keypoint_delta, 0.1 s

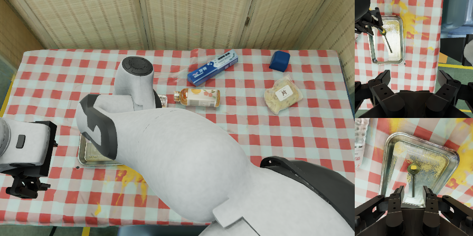R -207 745 265, -33 93 -12, 34 0 -94, 35. L -302 526 102, 1 100 1, 1 1 -100, 85. Camera 845, -2 93 38, 100 2 0

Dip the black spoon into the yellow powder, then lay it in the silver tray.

R499499498498500505502500496
